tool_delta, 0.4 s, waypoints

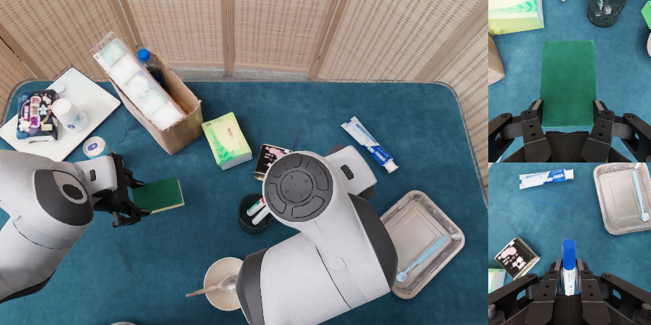R 160 609 157, 31 93 20, 48 3 -87, 16. L -220 735 188, 44 89 12, 28 -1 -96, 54. Camera 865, 2 93 36, 100 -2 0

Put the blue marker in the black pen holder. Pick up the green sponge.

R463466474499528497484 L501479469501502503460
